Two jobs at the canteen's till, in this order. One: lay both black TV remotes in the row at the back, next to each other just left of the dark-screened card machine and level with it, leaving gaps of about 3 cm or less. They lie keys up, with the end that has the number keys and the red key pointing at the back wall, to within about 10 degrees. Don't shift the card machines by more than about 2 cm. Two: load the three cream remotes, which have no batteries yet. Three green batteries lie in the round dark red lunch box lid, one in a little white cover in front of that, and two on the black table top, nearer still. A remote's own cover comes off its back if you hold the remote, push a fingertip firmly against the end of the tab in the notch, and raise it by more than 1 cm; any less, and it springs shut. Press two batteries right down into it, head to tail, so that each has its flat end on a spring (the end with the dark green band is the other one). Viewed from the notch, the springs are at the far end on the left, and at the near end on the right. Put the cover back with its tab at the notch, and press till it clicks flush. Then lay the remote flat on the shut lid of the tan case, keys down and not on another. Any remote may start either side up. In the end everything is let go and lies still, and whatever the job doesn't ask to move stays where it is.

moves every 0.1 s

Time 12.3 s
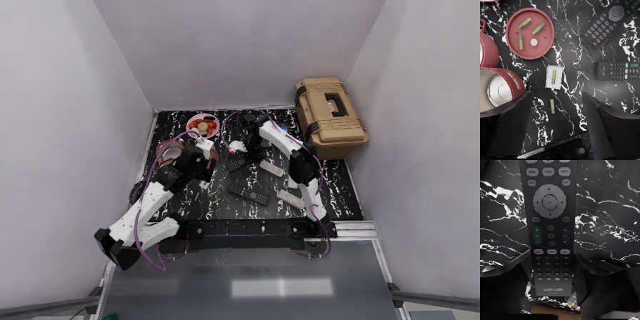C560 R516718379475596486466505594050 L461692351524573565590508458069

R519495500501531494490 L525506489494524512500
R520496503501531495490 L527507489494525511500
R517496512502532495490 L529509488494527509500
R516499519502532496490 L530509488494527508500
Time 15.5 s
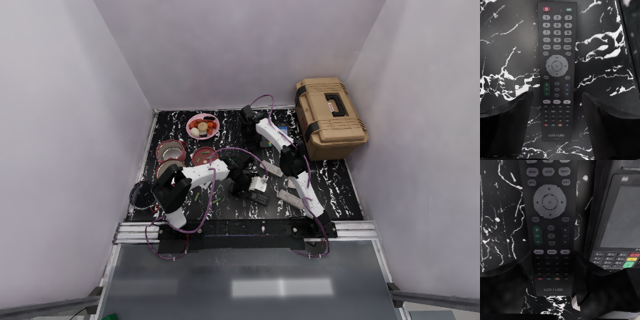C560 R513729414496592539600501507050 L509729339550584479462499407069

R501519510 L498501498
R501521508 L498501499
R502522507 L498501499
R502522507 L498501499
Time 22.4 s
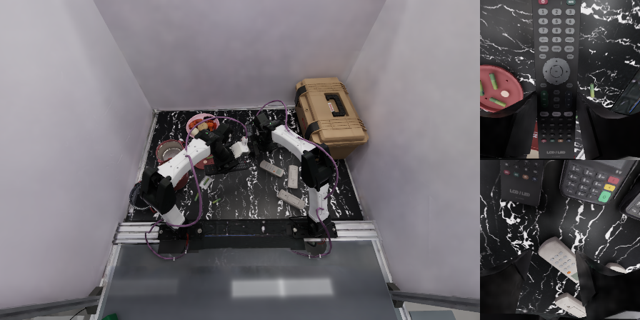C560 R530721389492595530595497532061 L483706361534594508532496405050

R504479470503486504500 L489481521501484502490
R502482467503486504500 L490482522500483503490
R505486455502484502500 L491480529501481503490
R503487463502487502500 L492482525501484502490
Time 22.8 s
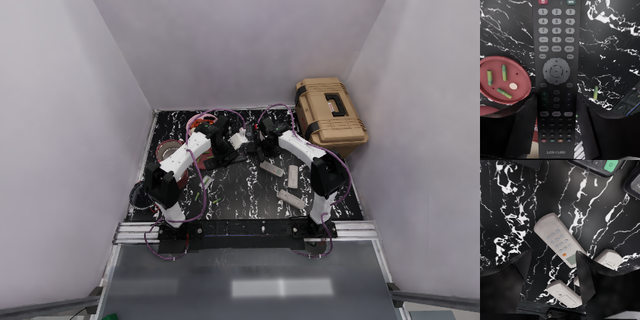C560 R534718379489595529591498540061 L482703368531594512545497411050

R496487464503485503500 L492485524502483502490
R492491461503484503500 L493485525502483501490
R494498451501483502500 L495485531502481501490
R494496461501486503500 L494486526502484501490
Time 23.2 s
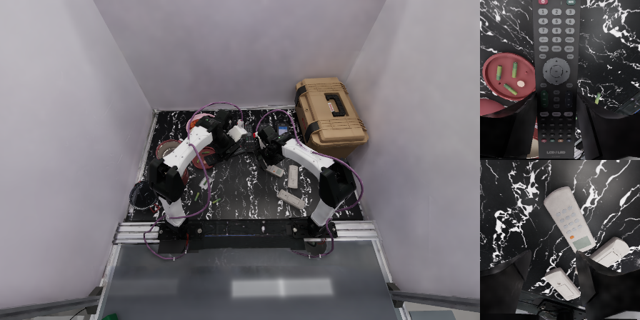C560 R534717367486595527586498552061 L482701375528594517556499417050

R490505470502486504500 L495489527503483501490
R487517475502486504500 L497490527503481501490
R486528472501484503500 L499490532504480500490
R487519478502487503500 L501493541505476500490
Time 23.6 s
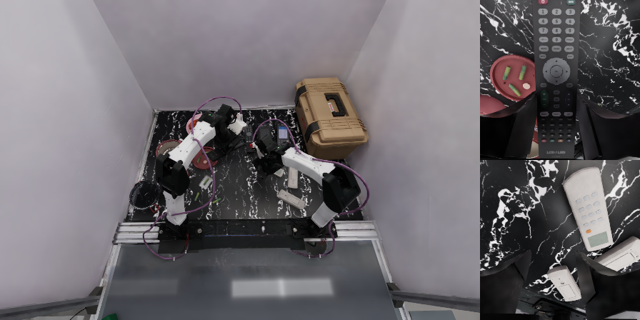C560 R532723358484596523579499561061 L483702383524595522567500426050

R488504490504491505500 L502496545505473500490
R490494500505495506500 L500495536505478500490
R493492500505496505500 L502498537506477499490
R495493498503496504500 L502500538507475498490
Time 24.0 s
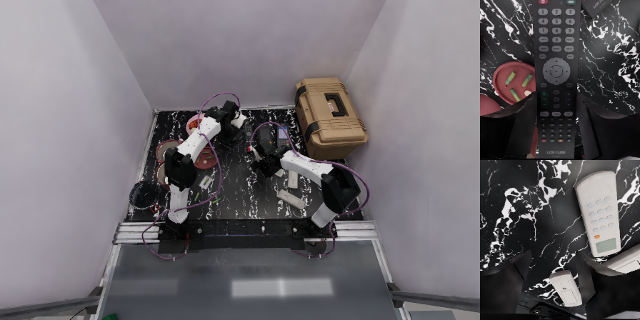C560 R530725358481595524577499564061 L485705392518595527580502440050

R496494496503496504500 L503495535508479497490
R497495497502497503500 L505500539509477497490
R498498497501498502500 L507502541510475497490
R498500498 L506497538511479496490
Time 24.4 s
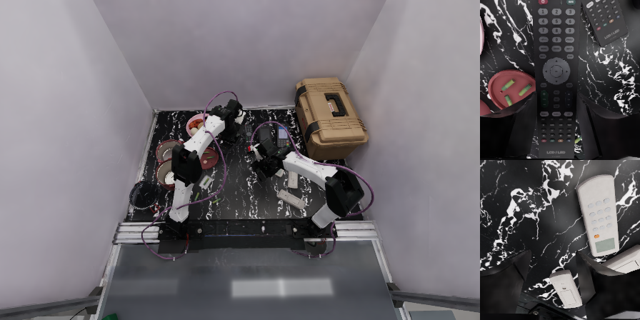C560 R530723358478594527576500565061 L487709399514594531589503454050

R499502498 L509501541512477496490
R500502498 L510503540512476495490
L510498537512480496490
L511503539513478495490
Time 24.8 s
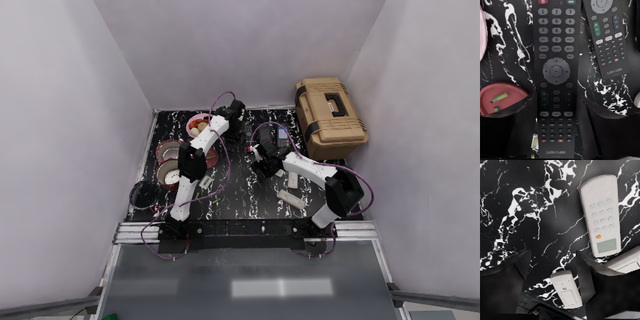C560 R530723357477594526575500566061 L490716409508592539596503473050

L512504540513476495490
L511498535513480495490
L513500536514480494490
L511500531513481494490
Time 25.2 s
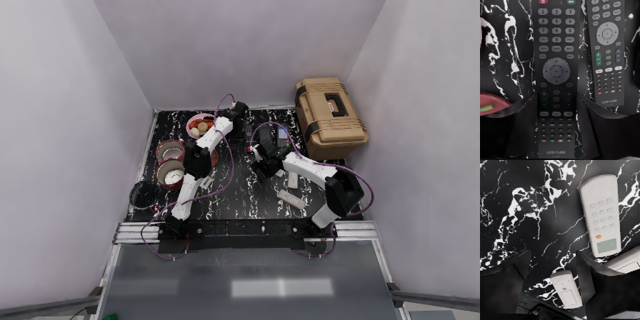C560 R530723357477594526575500566061 L493723416503590544599502490050

L511498533514481494490
L509494530513484495490
L505494523511489496490
L502492518510492497490
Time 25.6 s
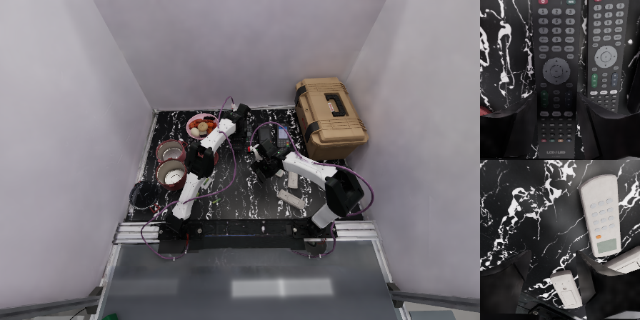C560 R530723357477594526575500566061 L495727420500588548600500500050

L501492515509495498490
L499495512508495499490
L499494511507496499490
L499492511508496499490
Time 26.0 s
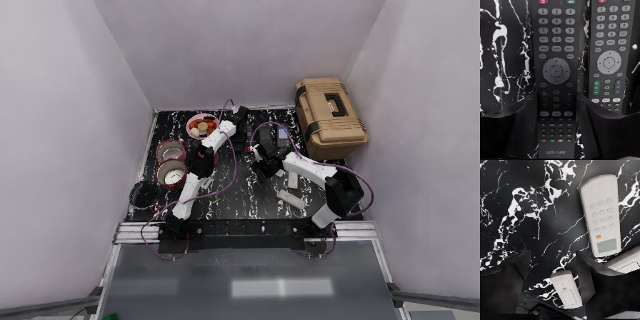C560 R530723357477594526575500566061 L496732421500587549600499502050

L500490511508497499490
L500490511508497499490
L500484511508497498490
L500480512508497498490
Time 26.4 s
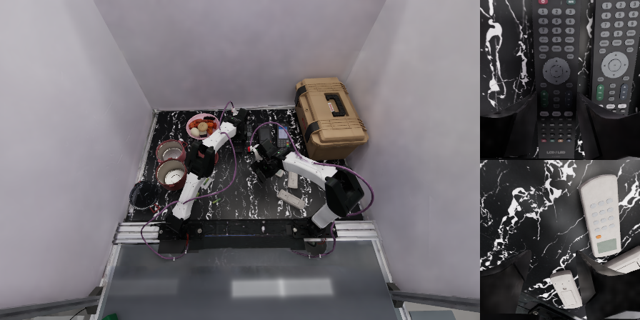C560 R530723357477594526575500566061 L496735421499587549600499502050

L500479511508497498490
L500477511508497499490
L500478511508497499490
L499477510507497499490
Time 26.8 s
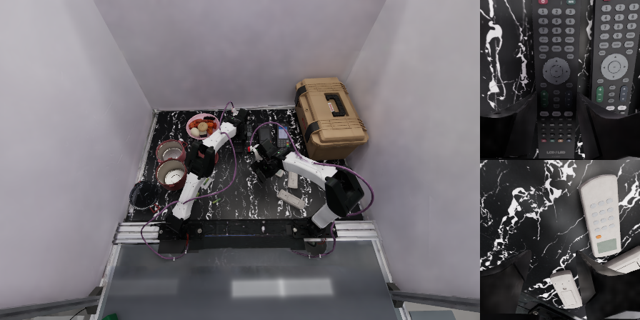C560 R530723357477594526575500566061 L496735421499587550600499503050

L500478509507497499490
L500479508506498498490
L501480507505499498490
L502482505504499498490
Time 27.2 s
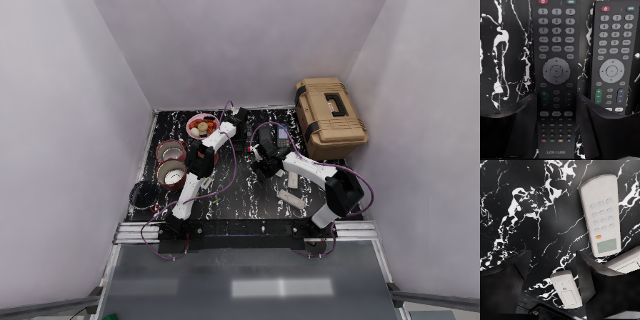C560 R530723357477594526575500566061 L495733423498585553600500505050

L502487504503500498490
L501493502
hold
L500503499
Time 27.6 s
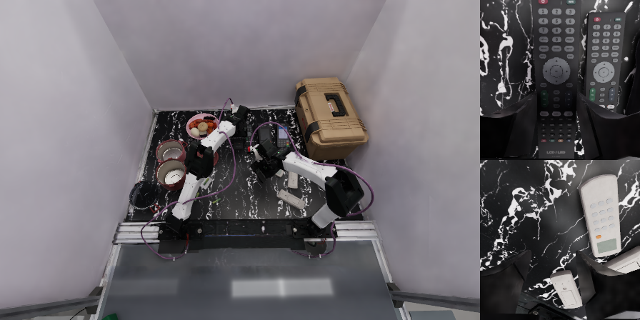C560 R530723357477594526575500566061 L496729424499583556600498505050

L500504499
L500504499
L500504499
L500504499
L500504499
L500504499
L500504499
L501504498
L501504498
L500504498
L499504499
L499503499
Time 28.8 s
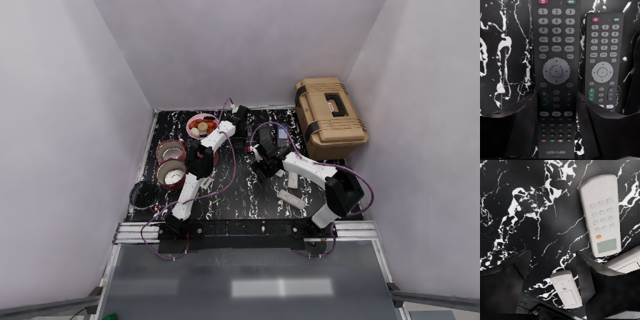C560 R530723357477594526575500566061 L496729424500583556600497505050

L500503498
L500503498
L499510498
L499515498498499501490
L499514499
L501511501
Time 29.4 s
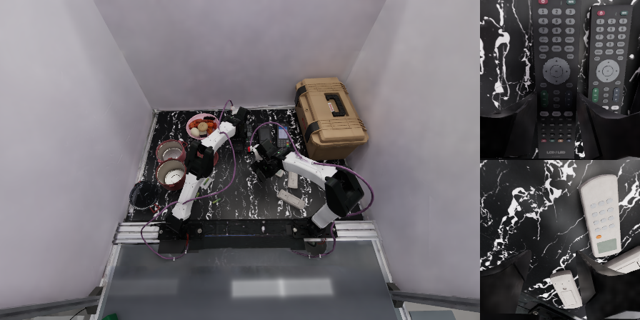C560 R530723357477594526575500566061 L496731423499584554600498505050

L501514501
L500517500
L500515500
L500513501
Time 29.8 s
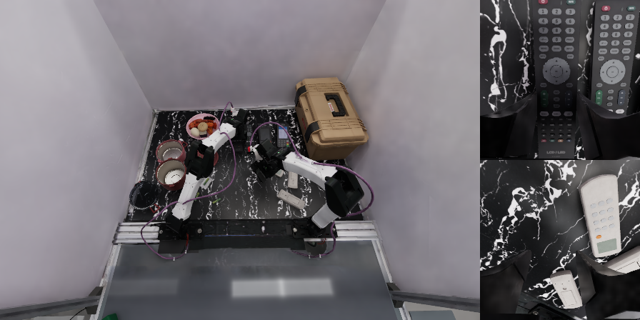C560 R530723357477594526575500566061 L495734423499584554600498505050

L501512502
L501514501
L501512501
L501509501
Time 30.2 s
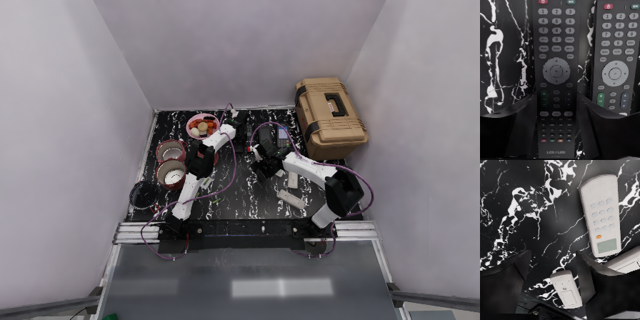C560 R530723357477594526575500566061 L496736423499584554600498505050

L501507501499500501514
L500507501499500501512
L500507500499500501511
L500507501
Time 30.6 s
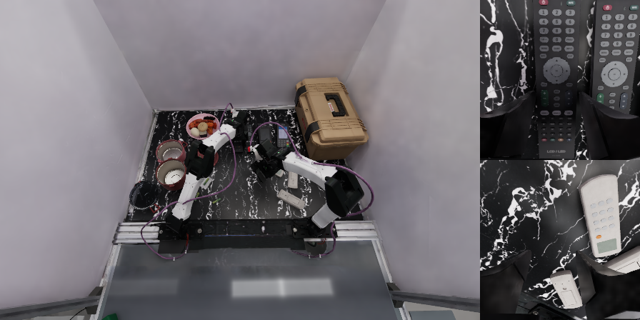C560 R530723357477594526575500566061 L496736423499584555600498505061

L500507500
L500507500
L500506500
L500505501
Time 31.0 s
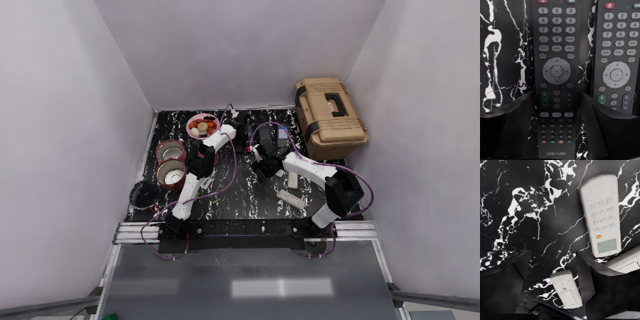C560 R530723357477594526575500566061 L496737423499584554600498505061

L500503501
L500502500
L499502498
L499502498
L499502498
L499502498
L499502498
L499502498
L499502498
L499502498
L499502498
L499502498
L499502499
L499502498
L499502498
L499502499
L499502499
L499502499
L499502499
L499502499
L499502499
L499502499
L499502499
L499502499
L499491499
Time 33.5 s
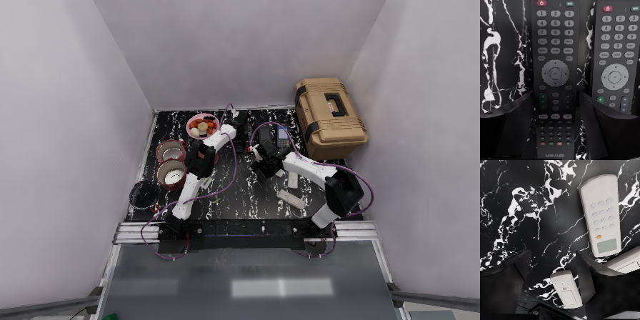C560 R530723357477594526575500566061 L496737424499584555600498505061

L499481499
L500471499
L501461502
R501497515500495500507 L503454504503500498500
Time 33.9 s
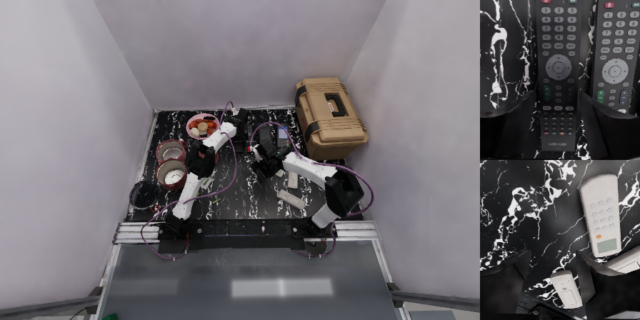C560 R530723357477594526575500566061 L495735422497586551600500505061

R502494529500490500507 L503453504503500498500
R501492530500489500505 L502464503502500498500
R501488536502488501500 L492470491504504498500
R500486533502486502500 L483472480505509498500
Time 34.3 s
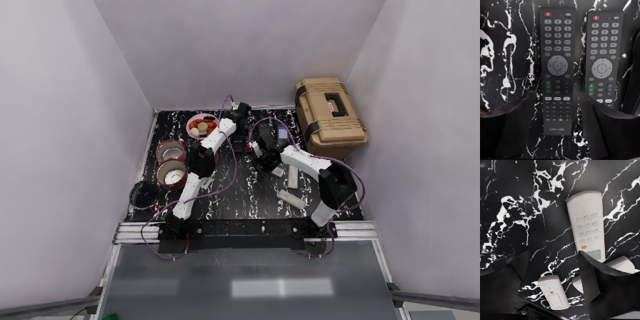C560 R531724364478595523571500571067 L496726423498585553600500505061

R500487534502485502500 L478465474508512497500
R501493535502485502500 L484443486518515491500
R502498532502484502500 L482446491522516490500
R500502531502483502500 L479457491522516490500
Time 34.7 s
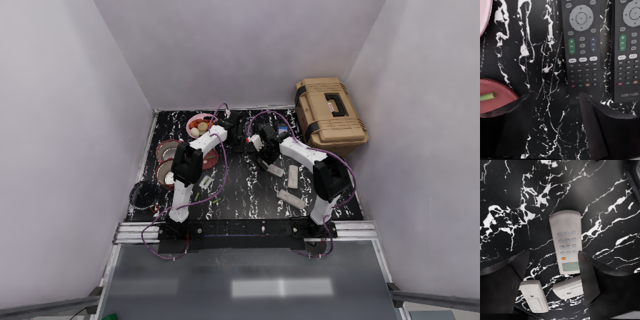C560 R531724374475595519561500579067 L485725406502587550600503492061

R499499523502487502500 L489463501520512491500
R498495516502491502500 L491467502520513491500
R497492509502494503500 L491470500521514491500
R496490507502496503500 L482476488520515491500
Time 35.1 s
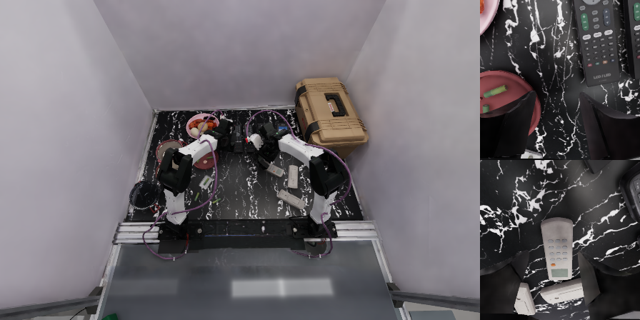C560 R532725377474595517554500584067 L478726399509583555598501482061

R497491507502498503500 L487471497519512492500
R497491507502498503500 L492472504521512491500
R498492507502499503500 L498477508522513491500
R499495504 L495488501520513493500
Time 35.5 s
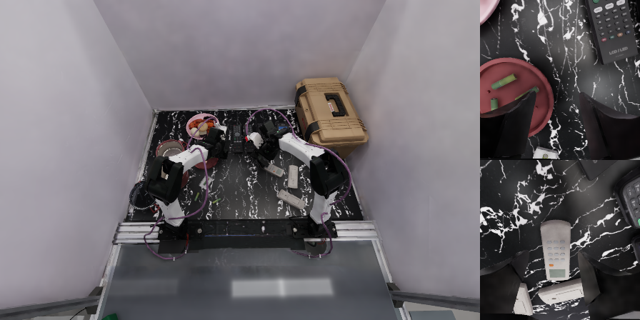C560 R531724379472594518553500585067 L472727394515579559597500475061

R500498502 L495486503518511493500
L499479509519510493500
L504472515518508492500
R499503501 L506470516517506493500
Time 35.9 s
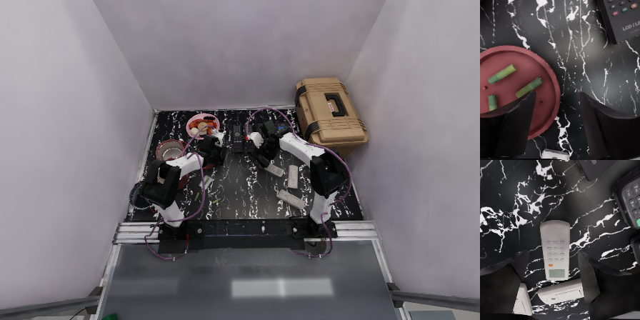C560 R531723379471594518553500585067 L468732389521576561595500468061

R499506501 L508469517515505494500
R500509501 L507470516513504494500
R500512501 L506471514512503495500
R500515500 L505472513512503495500
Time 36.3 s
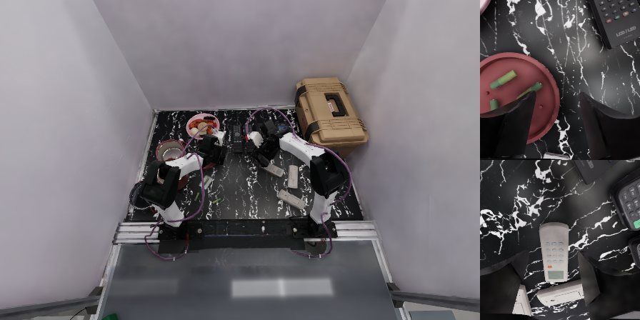C560 R531723380470593519553500585067 L469730391523573564594500466061

R501518498 L504475512511502495500
R501518497 L503482509508502496500
R502516497 L502493506504501498500
R502513497 L501501501
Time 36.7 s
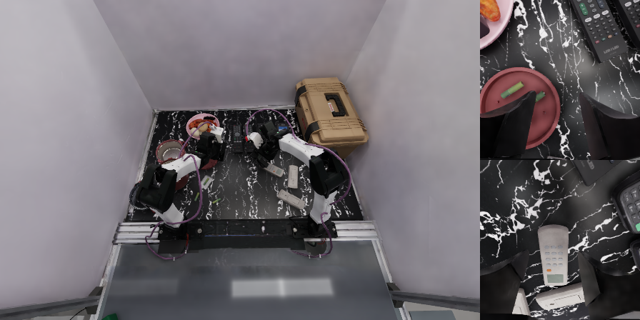C560 R531725380470593519552499585067 L470724394527566570593500464061

R502512497 L500504499
R502511496 L500504498
R502512496 L500504499
R502510496 L500503499
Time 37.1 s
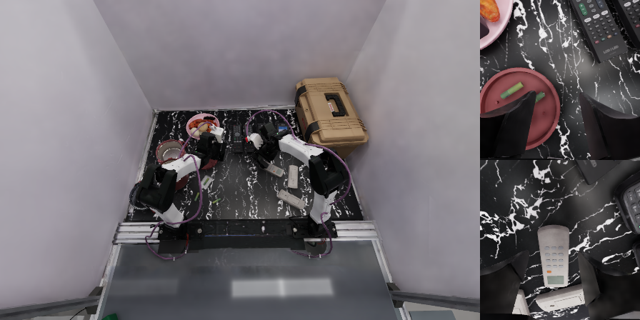C560 R531726380470593519552500585067 L470724394528566570593500464061

R501506498 L500503499
R500502500 L500503499
L500503499
L500503499
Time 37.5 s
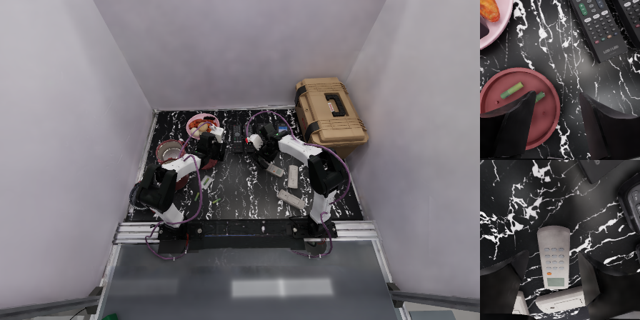C560 R531728379470594518553500585067 L470724394528566570593500464061

L500503499
L500503499
L500502499
L500502499
hold
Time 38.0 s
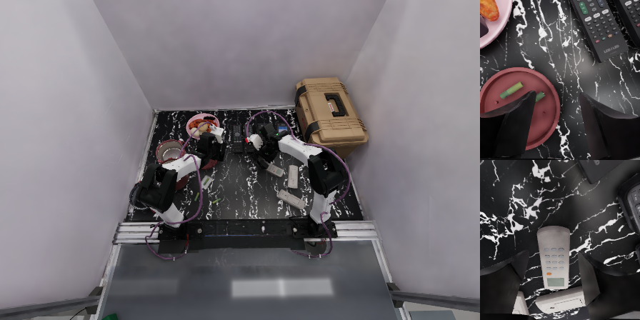C560 R531728379470594518553500585067 L470724394527566570593500464061

hold
R500506499
R501511499
R500511500
R499511501
R498510503
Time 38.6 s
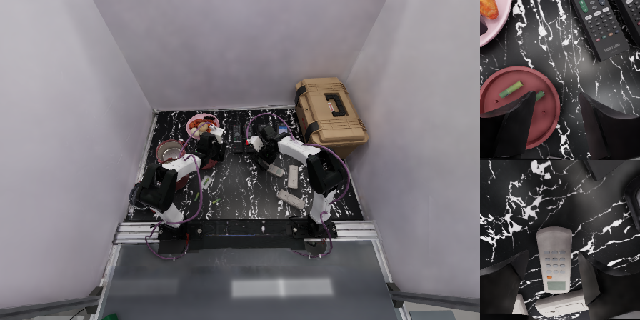C560 R531731379471594517553500585067 L470725393527567569593500464061

R499510503
R499508502
R499507503
R498507503
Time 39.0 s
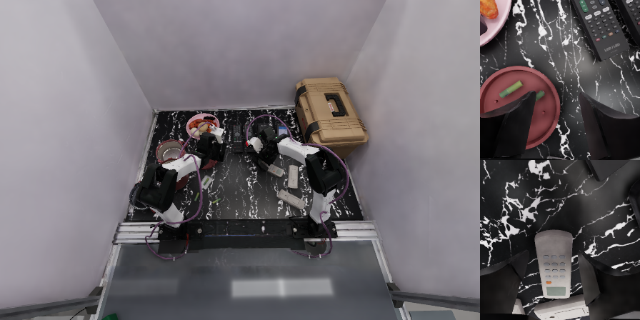C560 R531734379471594518552500585067 L470725393527567569593500464061

R499509503
R499509502
R499507501
R499503502
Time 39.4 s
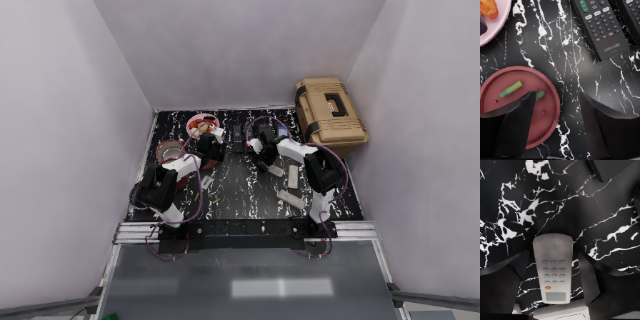C560 R531736379471594517552500585067 L470725393527567569593500464061

R499501502
R499501502
R499501501500499500460
R499501501500499500460
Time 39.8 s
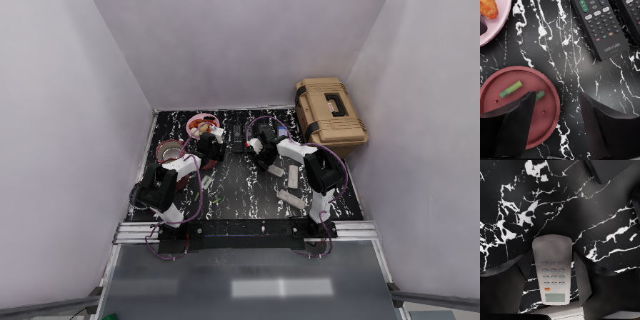C560 R531736379470594518552500585056 L470725393527567569593500464061

R500501501500499499460
R500500501500500500460
R499500501500500500460
R500500501500500500460
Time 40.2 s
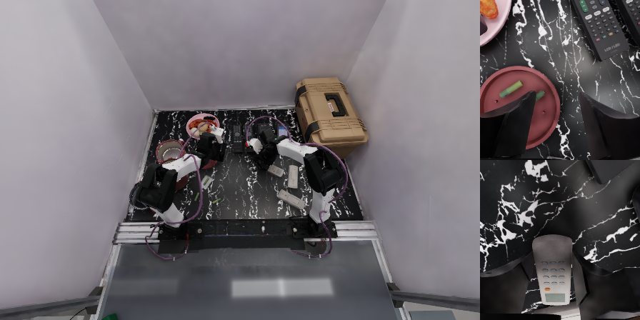C560 R531736379470594518553500585049 L470725393527567569593500464061

R500500500
R500500501
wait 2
R500489500 L503496497503507502531
R499477501 L505492493506514504531
R500466501 L508489489510521506522
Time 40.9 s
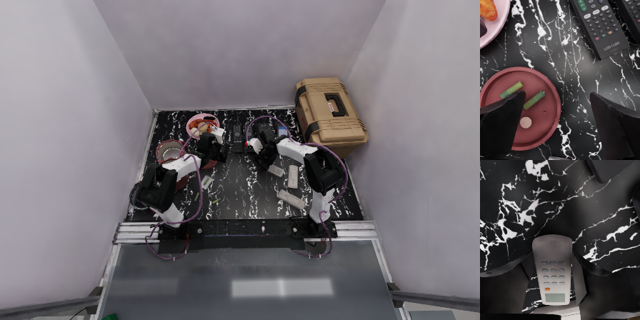C560 R531736379471594517553501585049 L470725393528567569592501462091

R499457501 L510486486512526507500
R499458499499504506490 L512482485515528506500
R499461496497509513490 L513478488518529506500
R496462496495514519490 L514479488519529506500
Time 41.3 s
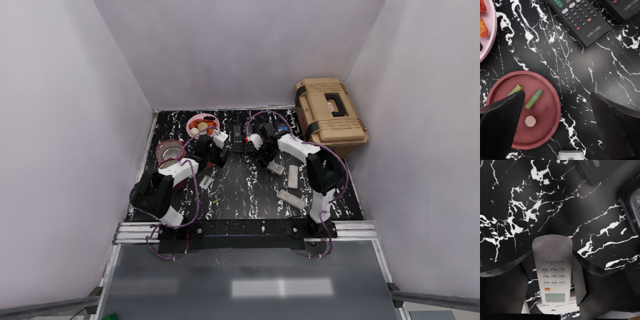C560 R530729380469594516554503584049 L472723389538564567582510444092

R491459499495517523490 L515480487520529506500
R486460499494517525490 L515480488521528505500
R481462499494516526490 L516480487522528505500
R478463500493516527490 L516479487523528505500
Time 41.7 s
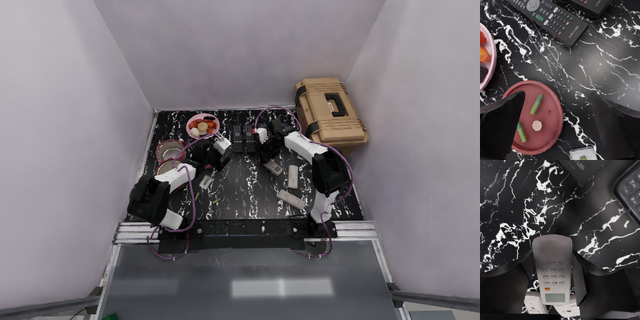C560 R529723381454588515566522572049 L474719385551556565564526428092

R478463501493516528490 L517478487523527505500
R478463501491516528490 L517478487524527504500
R478463500490515528490 L518478486525526504500
R477463501490514528490 L518479485526526504500
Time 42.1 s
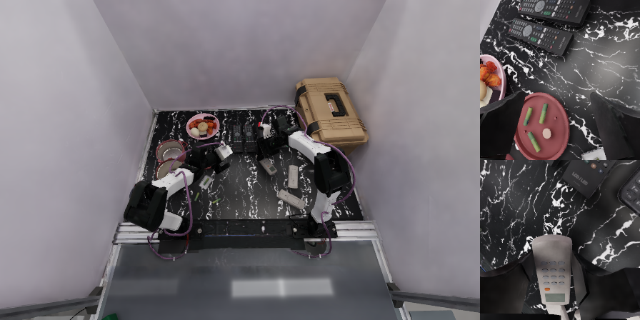C560 R525718382439578515570543557049 L477716382562548562546542422092

R476463501489513529490 L518479485526525504500
R476463501488512529490 L518478485527525503500
R476461502488511529490 L519478485528524502500
R476462502488510528490 L519478484529524502500
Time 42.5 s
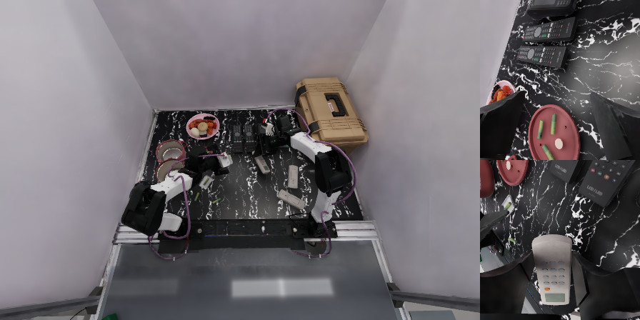C560 R520715383427567515566562542049 L480713380571540558531557424092

R477463502487509528490 L519478484529523502500
R477465502485508528490 L519476484530522501500
R478466503485507528490 L519476484531522500500
R478468503484506528490 L520477484532521500500
